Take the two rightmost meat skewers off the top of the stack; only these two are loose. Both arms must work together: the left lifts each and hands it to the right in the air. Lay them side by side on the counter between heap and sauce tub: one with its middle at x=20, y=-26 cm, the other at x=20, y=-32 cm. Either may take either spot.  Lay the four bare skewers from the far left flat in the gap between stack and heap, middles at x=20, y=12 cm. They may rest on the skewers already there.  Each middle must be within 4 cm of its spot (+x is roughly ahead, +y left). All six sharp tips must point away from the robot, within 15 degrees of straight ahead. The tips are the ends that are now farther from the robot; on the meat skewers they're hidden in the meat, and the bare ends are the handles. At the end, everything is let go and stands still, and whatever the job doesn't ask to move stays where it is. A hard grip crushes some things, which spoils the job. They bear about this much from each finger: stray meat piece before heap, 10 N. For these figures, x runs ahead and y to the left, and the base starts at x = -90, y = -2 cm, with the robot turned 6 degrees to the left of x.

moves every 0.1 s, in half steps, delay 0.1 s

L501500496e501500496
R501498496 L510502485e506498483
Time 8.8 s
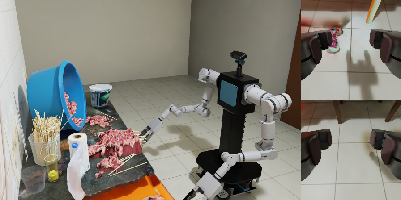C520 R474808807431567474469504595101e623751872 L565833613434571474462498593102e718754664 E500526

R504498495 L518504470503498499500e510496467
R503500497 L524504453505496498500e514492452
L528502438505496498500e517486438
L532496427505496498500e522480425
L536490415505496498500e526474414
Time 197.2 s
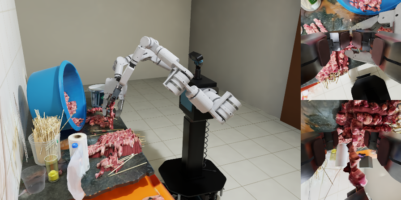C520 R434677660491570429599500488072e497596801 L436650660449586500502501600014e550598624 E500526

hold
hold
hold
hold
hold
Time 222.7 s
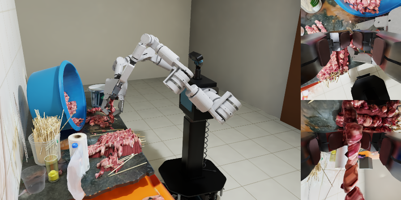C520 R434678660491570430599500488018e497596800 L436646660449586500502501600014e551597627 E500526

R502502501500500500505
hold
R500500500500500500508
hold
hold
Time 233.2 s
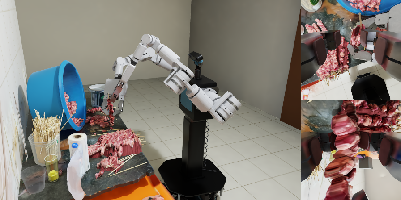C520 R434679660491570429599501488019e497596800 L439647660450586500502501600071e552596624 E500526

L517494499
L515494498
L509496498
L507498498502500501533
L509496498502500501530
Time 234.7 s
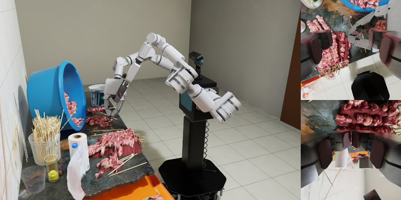C520 R434679660491570429599501488017e497596800 L446645659449586501502500600101e556594617 E500526

L504498499
L504498499
L504496499
L504496499
L504498499
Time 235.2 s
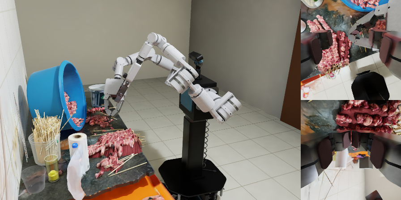C520 R434679660491570429599501488017e497596800 L447644659449586501502500600101e556594616 E500526

L504498499
L504498499
hold
hold
hold
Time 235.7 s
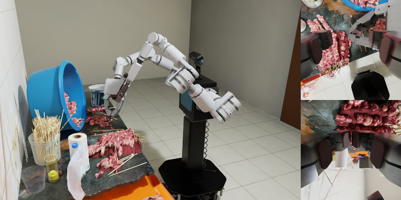C520 R434679660491570429599501488017e497596800 L448644659449586501502500600101e557593616 E499533

hold
E475679
E475679
E490636
E499566
E499516
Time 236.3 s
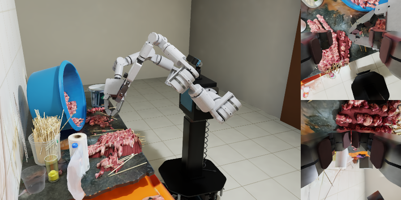C520 R434679660491570429599501488017e497596800 L448644659449586501502500600101e557593616 E495559

hold
hold
R502500502e500500500
R502498511504496503500e502496502
R500494520504490509500e500494508
R498490528505486513500e503488517
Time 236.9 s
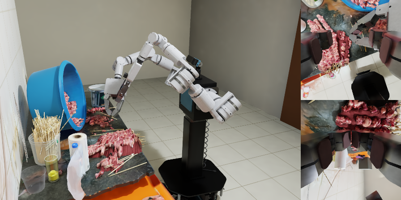C520 R434678661491571430600504491017e498595802 L448644659449586501502500600101e557593616 E495562

R500488539507484516500e504484523
R503486547509480518500e506482530
R503482558508476520500e507478536
R501480566509474524500e508476540
R503480574513470527500e511474545
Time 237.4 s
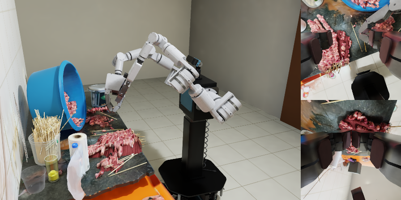C520 R434675675491575435597523513017e499591809 L448644658449586500501500600101e557593616 E495562

R506476581513466527500e511476547
R505474587514464529500e514474552
R506474593516464532500e517474555
R509472598516460532500e521474559
R511472606516458530500e522476562
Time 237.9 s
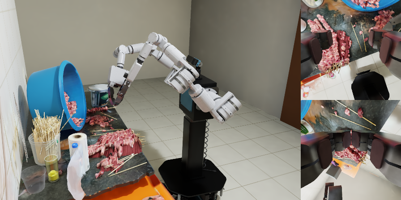C520 R436669699490582443575543549017e503585823 L448644658449586500501500600101e557593616 E495562

R510472610516458530500e526476564
R509472614518456532500e528478565
R511472617520454533500e529480567
R515472619520454531500e529484567
R515470619519454528500e533486568
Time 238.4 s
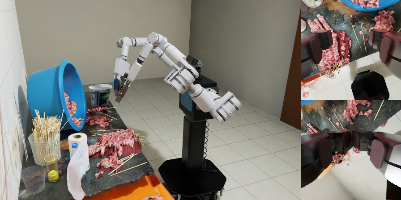C520 R439664730487588455532547582017e510580839 L448644658449586500501500600101e557593616 E495562

R512472621519454526500e534490566
R512474621521456527500e534492566
R515474619521458527500e536494566
R515474617522458525500e538498565
R513476615522458523500e535500560
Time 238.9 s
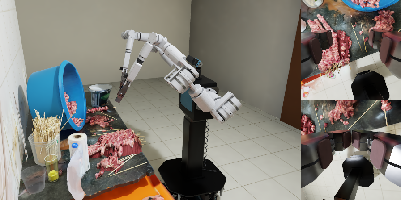C520 R443658763481592467483530594017e519578856 L448644658449586500501500600101e557593616 E495562

R512478611520460520500e535504558
R513480607519464518500e534506556
R512480600519466516500e532508553
R512482594519468516500e529510547
R511484588518470514500e530510545
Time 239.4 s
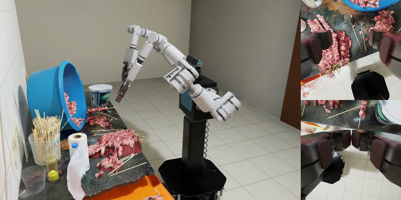C520 R446654791474594478449506586017e527580870 L448644658449586501501500600101e557593616 E495562

R512484580516474511500e527510540
R510486571514478511500e523510535
R508488561513480509500e520510533
R508492551511484506500e515510526
R507494538509488506500e514508521
